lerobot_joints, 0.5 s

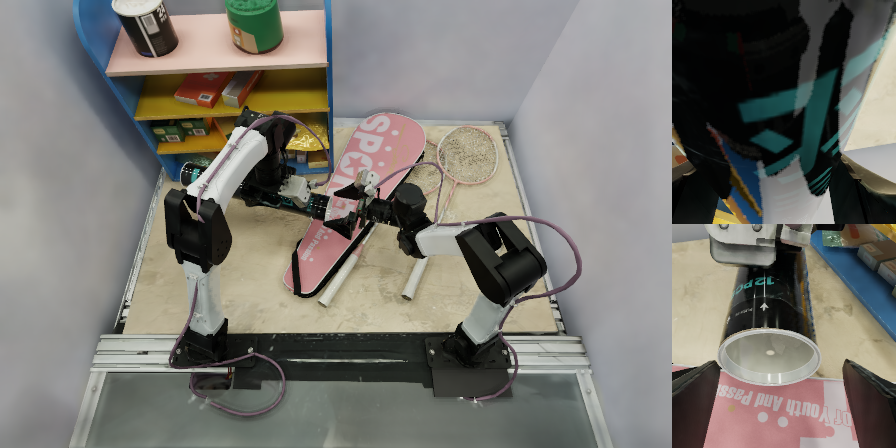R joints 31 100 41 58 -44 -3, 320 21 165, 27 96 -2, 96 -27 2, 85. L joints -22 116 111 -87 -6 85, 368 217 156, -1 10 -100, -96 27 3, 66. Camera -166 10 954, 49 0 -87, 1 -100 0
{"right_j1.pos": 30.6, "right_j2.pos": 100.0, "right_j3.pos": 41.0, "right_j4.pos": 57.9, "right_j5.pos": -43.7, "right_j6.pos": -2.8, "right_grip.pos": 99, "left_j1.pos": -22.2, "left_j2.pos": 116.5, "left_j3.pos": 111.4, "left_j4.pos": -87.1, "left_j5.pos": -5.5, "left_j6.pos": 84.5, "left_grip.pos": 77}

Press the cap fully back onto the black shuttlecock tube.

{"right_j1.pos": 31.0, "right_j2.pos": 100.8, "right_j3.pos": 42.1, "right_j4.pos": 58.2, "right_j5.pos": -43.9, "right_j6.pos": -2.4, "right_grip.pos": 100, "left_j1.pos": -22.2, "left_j2.pos": 116.4, "left_j3.pos": 111.4, "left_j4.pos": -86.1, "left_j5.pos": -4.3, "left_j6.pos": 83.6, "left_grip.pos": 29}
